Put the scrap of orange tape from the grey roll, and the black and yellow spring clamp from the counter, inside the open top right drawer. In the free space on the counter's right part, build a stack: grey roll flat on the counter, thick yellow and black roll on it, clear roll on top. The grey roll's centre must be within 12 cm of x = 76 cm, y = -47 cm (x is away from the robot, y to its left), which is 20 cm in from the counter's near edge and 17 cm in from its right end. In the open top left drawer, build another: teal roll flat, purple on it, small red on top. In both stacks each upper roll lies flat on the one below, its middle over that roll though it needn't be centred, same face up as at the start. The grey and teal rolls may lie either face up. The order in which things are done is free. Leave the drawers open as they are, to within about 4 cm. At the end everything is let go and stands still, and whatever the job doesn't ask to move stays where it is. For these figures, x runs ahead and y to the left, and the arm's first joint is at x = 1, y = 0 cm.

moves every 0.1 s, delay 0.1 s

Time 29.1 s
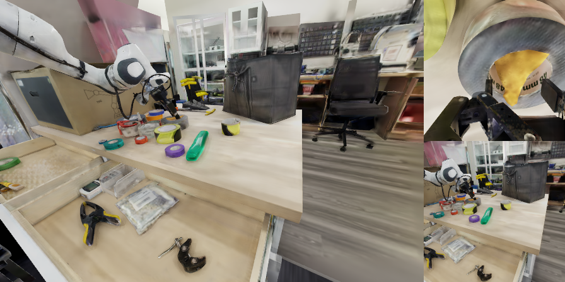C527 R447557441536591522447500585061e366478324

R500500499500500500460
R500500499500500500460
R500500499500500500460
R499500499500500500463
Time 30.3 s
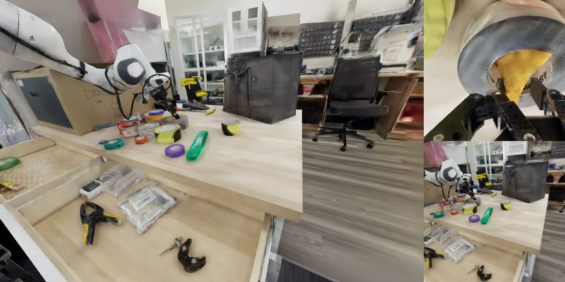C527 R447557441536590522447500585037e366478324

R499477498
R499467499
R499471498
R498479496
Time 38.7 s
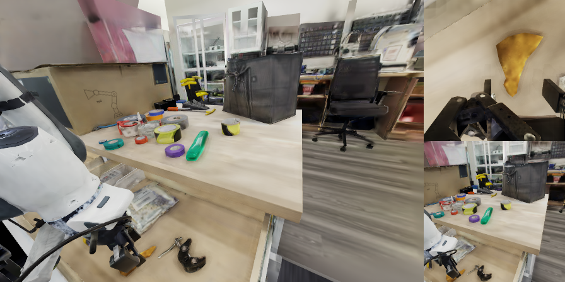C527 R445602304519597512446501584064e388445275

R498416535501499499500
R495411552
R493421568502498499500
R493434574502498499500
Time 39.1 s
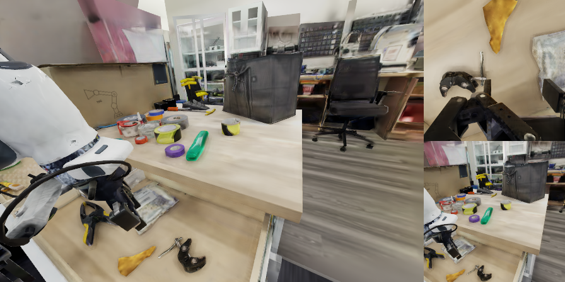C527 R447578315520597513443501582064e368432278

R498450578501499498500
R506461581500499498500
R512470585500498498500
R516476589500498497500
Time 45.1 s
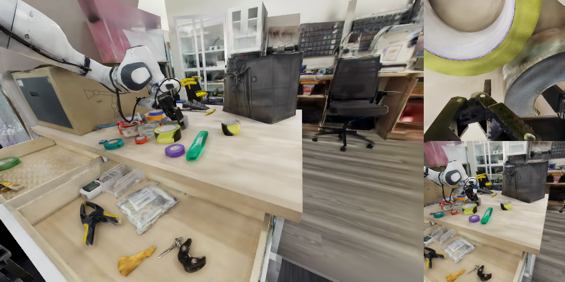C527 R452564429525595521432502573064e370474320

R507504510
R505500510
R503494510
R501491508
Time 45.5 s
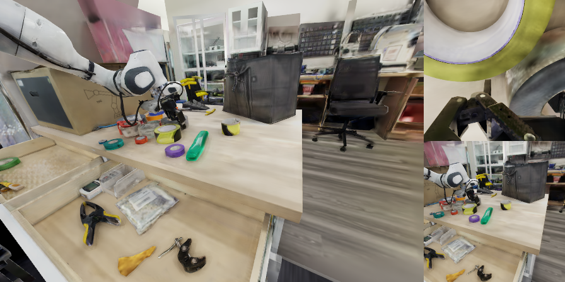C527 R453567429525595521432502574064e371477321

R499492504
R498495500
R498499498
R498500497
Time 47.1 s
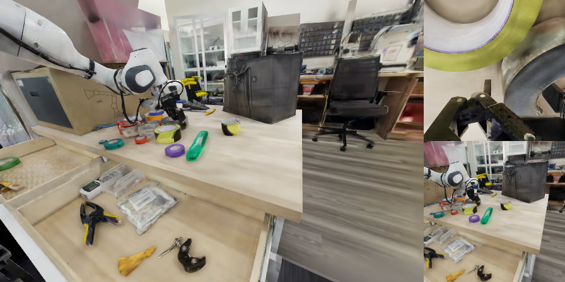C527 R454565431525594522433500574064e371478321

hold
R499499500500500499460
R499500500500500499460
R500500501500500499460
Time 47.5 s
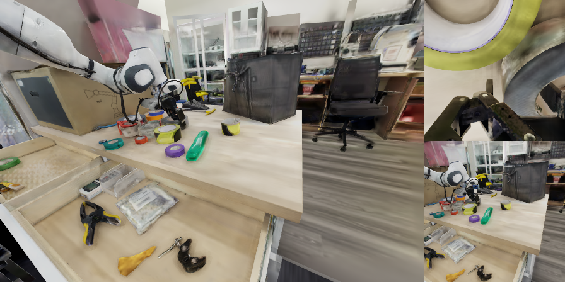C527 R453565431525594522433500574054e371477321

R502500501500500499460
R503499501500500499461
R502499500500500499461
R502499500500500499461
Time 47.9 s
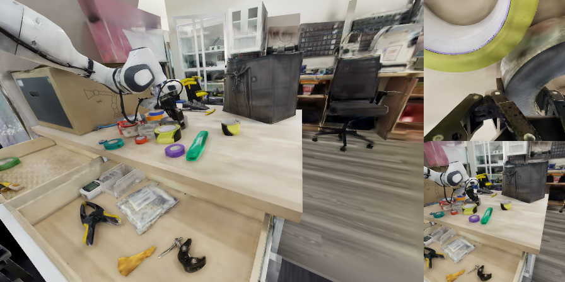C527 R453565431525594522433500574038e371477321

R502499500
R502495500
R502492500
R502481500
R502471500
R502464500
R500460500
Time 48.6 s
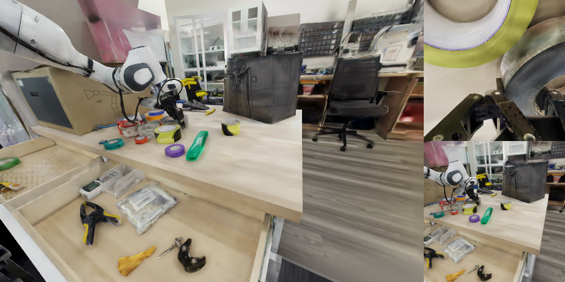C527 R453563431525594522433501574038e370476321

R499467500
R499476500
R499485499
R500490499
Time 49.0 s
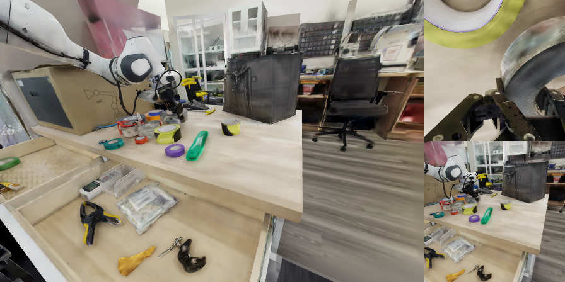C527 R453556431525594523433500574038e370473320

R500491499
R500490500
R500490500
R501491500
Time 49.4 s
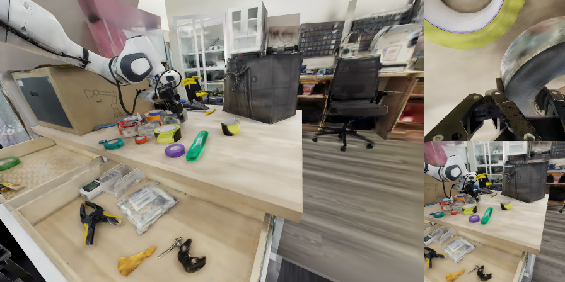C527 R453555431525594523433500574038e370473320

R501494500
R501498501
hold
R501503501
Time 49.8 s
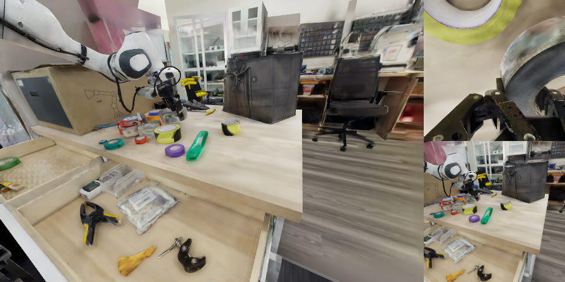C527 R453553431525594522433501574038e370471319

R501503501
R501502502
R503490499
R506477496
R520466478500501500490
R534458461500502500490
R549465440500503501490
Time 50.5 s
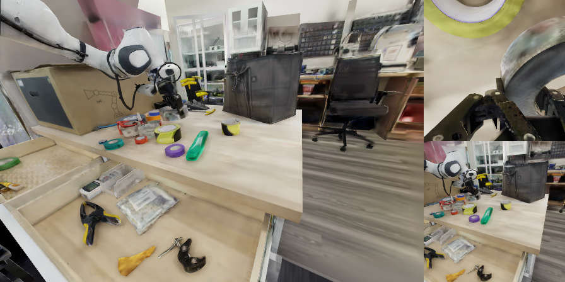C527 R456549429526594522434501575038e370469318

R557477425500504502490
R559492417500504502490
R556502417501504502490
R554507422503504502490
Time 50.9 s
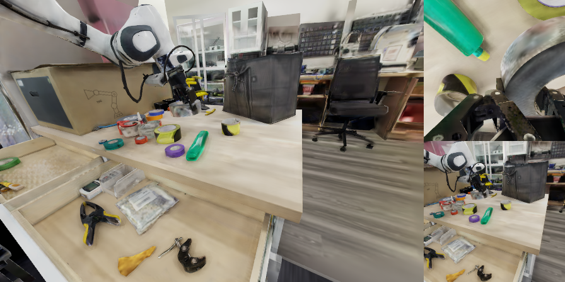C527 R473541411528594519437503578038e375463312

R552509426503504502490
R553508428504504502490
R554506429504504501490
R556505429504504500490
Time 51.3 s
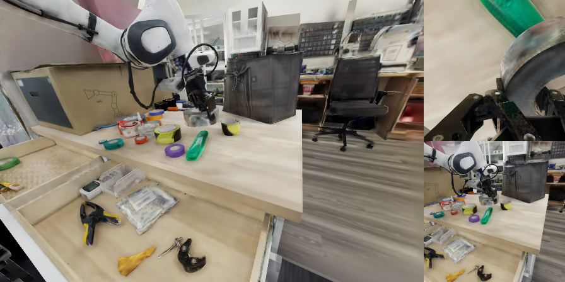C527 R494545383528595516443504582038e382459303

R558504430504504500490
R559510433504504500490
R560516435504504500490
R553529450504502500490
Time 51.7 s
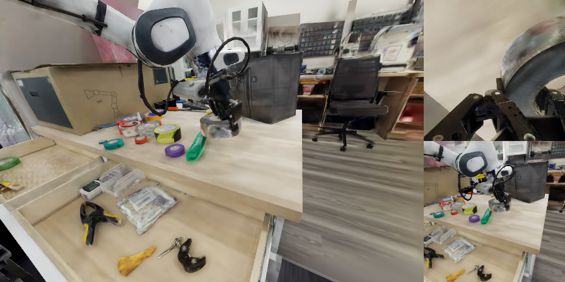C527 R509546361529595514447504585038e389459296

R546540464505501499490
R531543487505500499490
R520542503505499499490
R513532513505499498490
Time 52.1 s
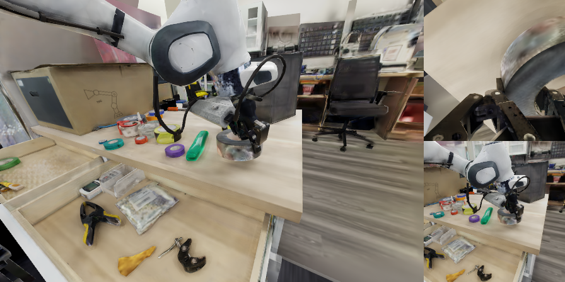C527 R522557342528595513450503587038e397466291

R510523516505499498490
R510511513505499498490
R510503510505499498490
R509500508505499498490
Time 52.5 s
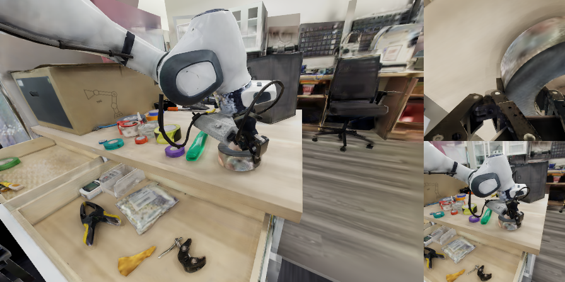C527 R523564344528595513450503586038e399471292

R509500507504500499490
R508501507504500499490
R508501507504500499490
R507502505504499499490
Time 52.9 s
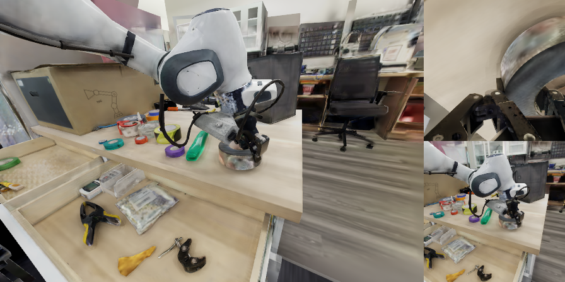C527 R523564345529595514450502586038e399472292

R506502503
R504501501
R502500501
hold
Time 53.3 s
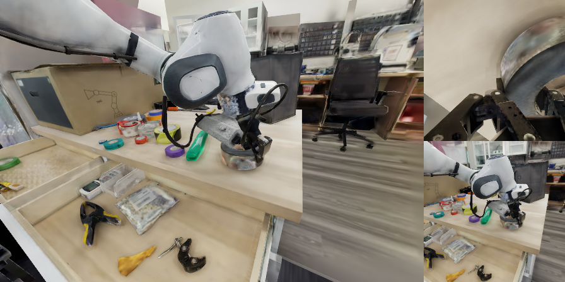C527 R525564345529594517449500586038e400474291

R499499502
R498499501
hold
hold
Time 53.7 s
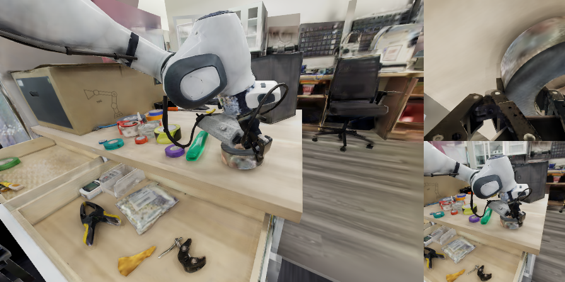C527 R525564346529594518449500586038e400474291

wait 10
R499499499499500500514
R499499499499500500513
R499498499499500500513
R498500499499500500507
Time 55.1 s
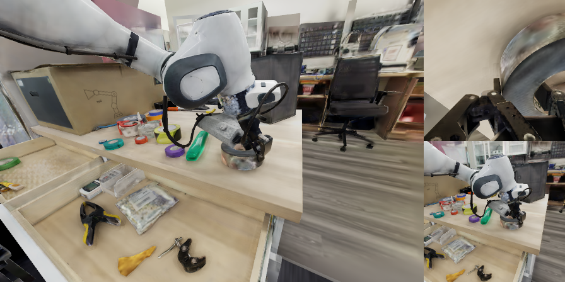C527 R526563346530594518449500586048e400474291

R497492498
R496483497
R492467500
R487455501
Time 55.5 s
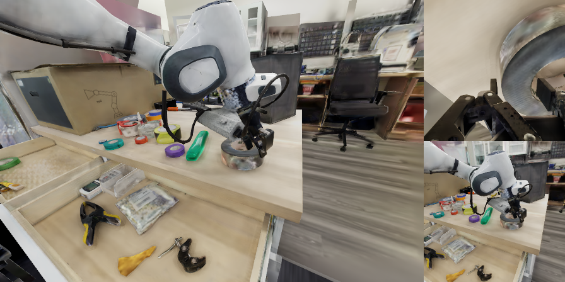C527 R526559347531593518449500586051e399471291

R466456513499500503500
R446461523498501503500
R425476534498501503500
R411487540497501503500
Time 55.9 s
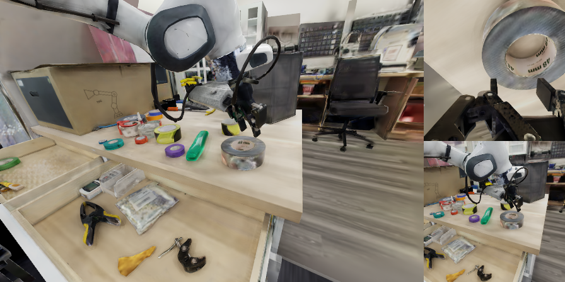C527 R520545353531593520448499585051e393462292

R406496541497501502500
R406500539497501501500
R408501537
R411500536
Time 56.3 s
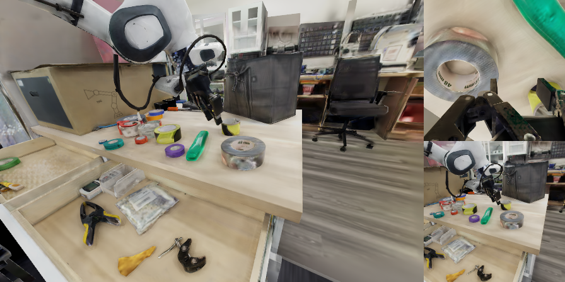C527 R493542370529594519447499585051e379449296

R413499537498501500500
R415498538
R421503537
R426508535499501499500
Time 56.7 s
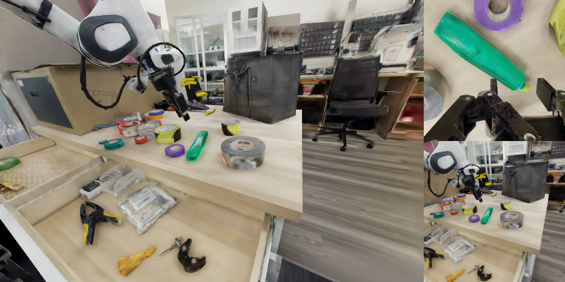C527 R466541384527594519446499584051e366441298

R448517524
R468523514
R489518504498501497500
R502511499498501497500
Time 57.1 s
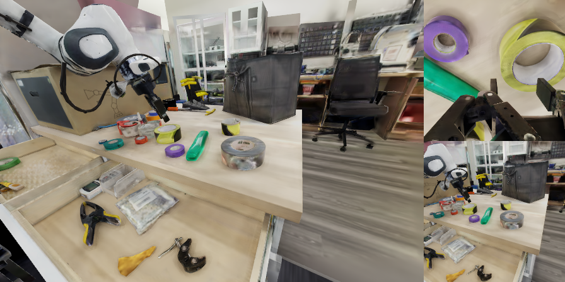C527 R447546393526595519445498584051e359439299

R508505500499501497500
R508503502499501497500
R507502503
R506503503
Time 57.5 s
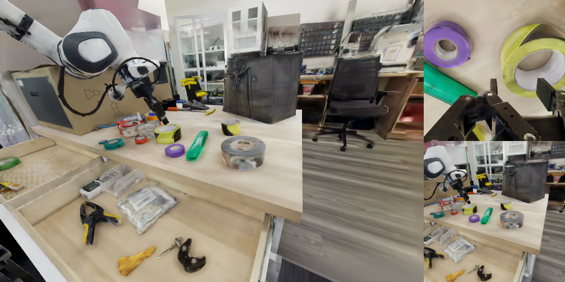C527 R447547392527594519446499584051e358439299

R505503504
R504503504
R503503504
R503502504
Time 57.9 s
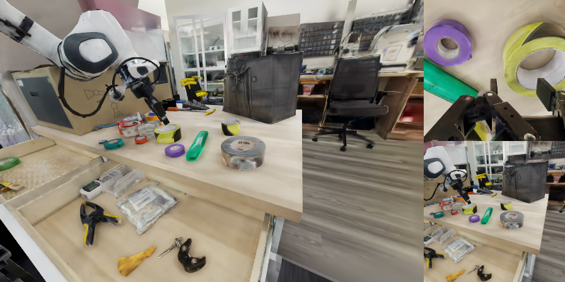C527 R448547392529594518446501584051e358439300

R503500504
R502499503
R501499502
hold
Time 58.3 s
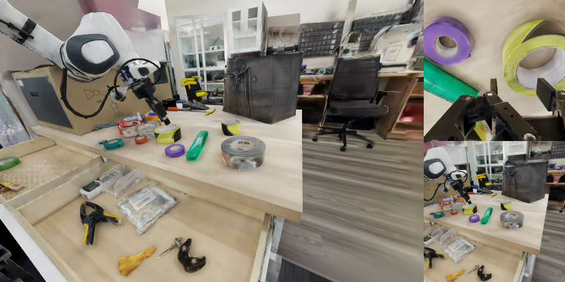C527 R448548393529594518446501584051e359440300

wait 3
R501510500
R503520501
R505528502
R507533505
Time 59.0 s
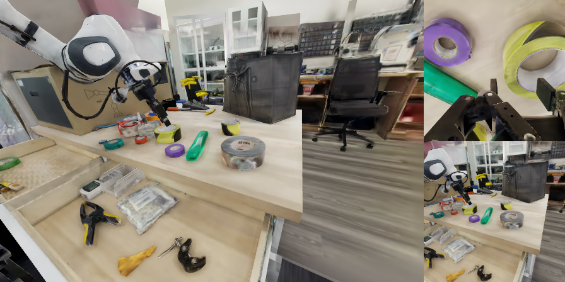C527 R448550392529594517446502584051e359441302

R508531506
R508528507
R507524507503501501500
R506521508503501502500
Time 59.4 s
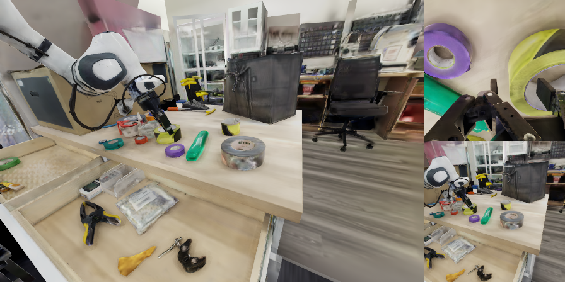C527 R450559393530594515446504584051e361445305

R504513507503501502500
R502507506503501502500
R501502505503500502500
R500500505503500502500
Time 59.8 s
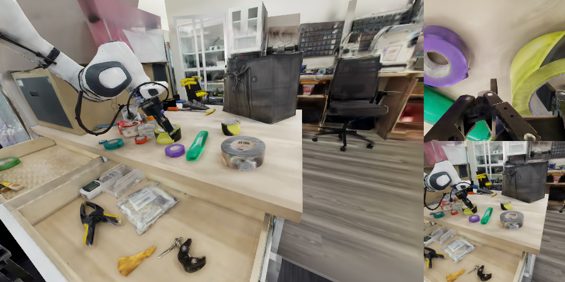C527 R451564393530594515446504584051e363448308

R500499504503500502500
R500500503503500502500
hold
hold
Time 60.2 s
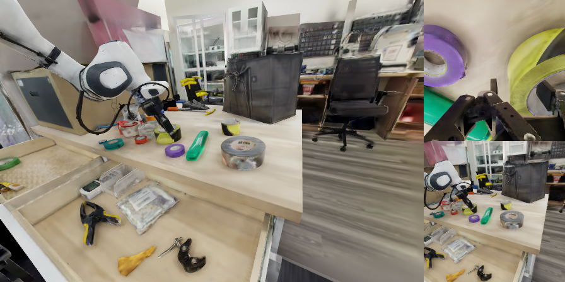C527 R451564394529594516447502585051e363449308

hold
hold
hold
R499500500500500499460
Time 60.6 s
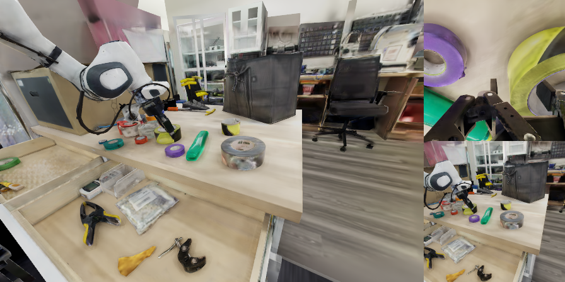C527 R452564394528594518447500585051e364449307

R499499500500500499460
R499499499500500500460
R499500499500500500463
R498500498500500500473
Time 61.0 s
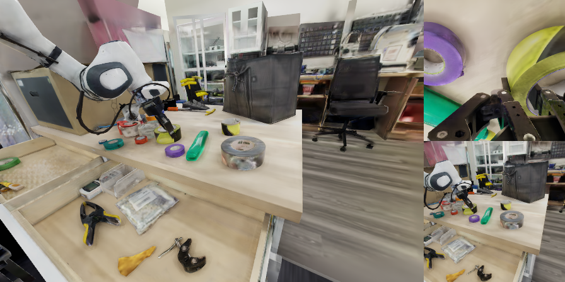C527 R452564395529594518446500584025e364449307

R498500498499500500477
R498500498499500500477
R498499498499500500477
R498496498
R498492498
R498482498
R498472498
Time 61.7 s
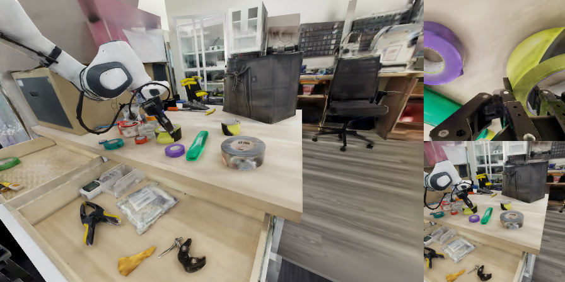C527 R452563395529594518446500584023e364448307

R499465497
R499460497
R499466497
R500474496
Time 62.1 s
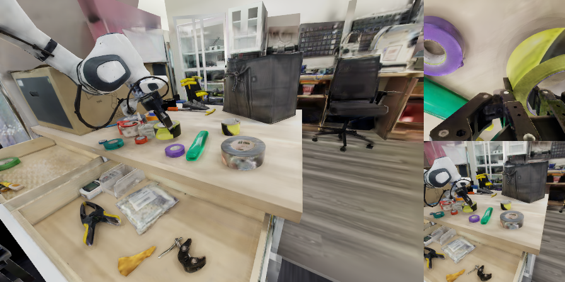C527 R451558395528594519446500584022e363446306

R500482496
R500488496
R500489496
R500489496
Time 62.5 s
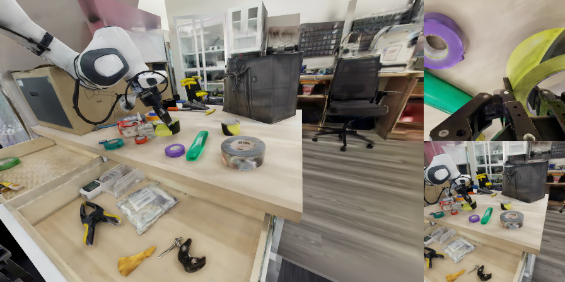C527 R451555395528594519446499584022e362445305

R501489496
R500491498
R500494498
R499498499
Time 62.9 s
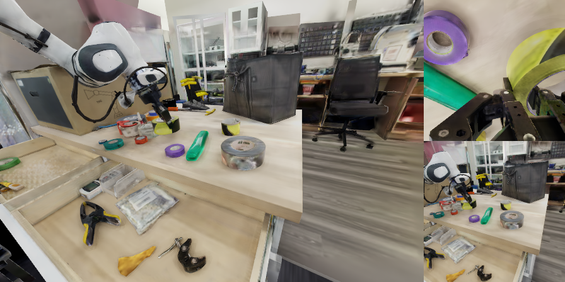C527 R451553395529594518446501584022e361444304

hold
R499503500
R500503500
R500503500
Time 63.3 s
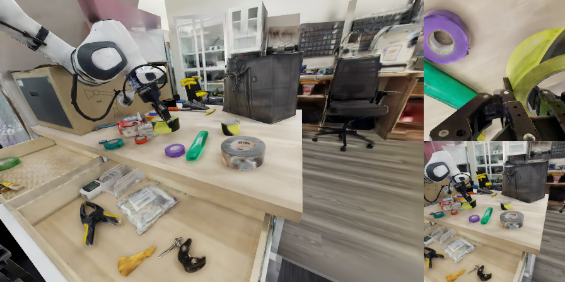C527 R451552394529594517446501584022e361443303

R500502500
hold
hold
hold
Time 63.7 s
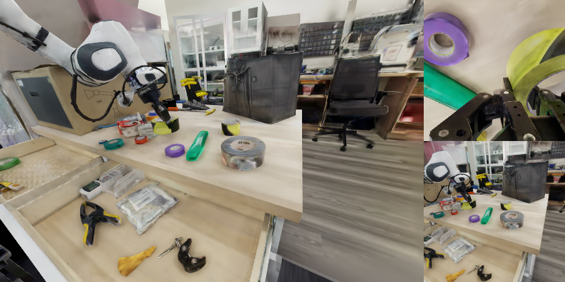C527 R451552394528594517446501584022e361443303

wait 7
R505490499
R509480496
R527471484
R543464472
R560468459500500501490
R571475451
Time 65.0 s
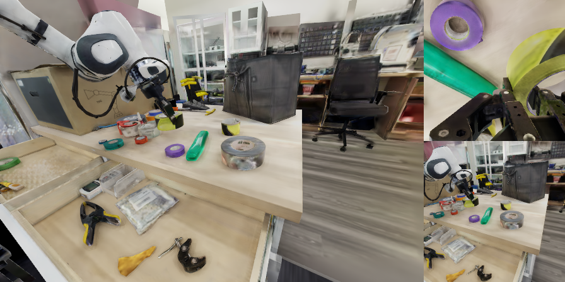C527 R459546390531593518448501585022e363442301

R575484450
R574491453500499504490
R573495459501499504490
R574499464501498503490
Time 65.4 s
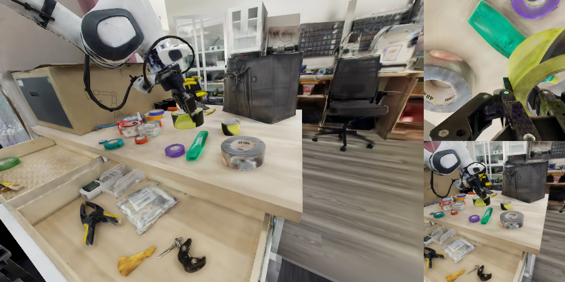C527 R482540371532593515450503586022e371443296

R576501466502498503490
R578501467502498503490
R577504468502498503490
R577505470503497503490
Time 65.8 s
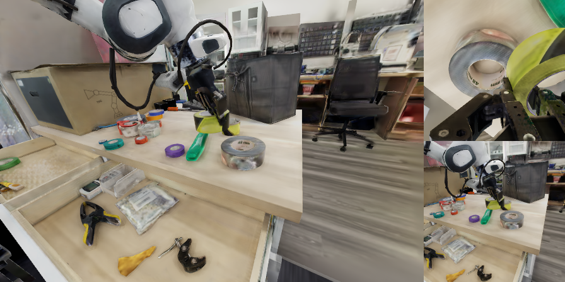C527 R504539356532594514451504587022e382449293

R563514480503497503490
R550521488503497502490
R531526501503497502490
R516528510503496502490
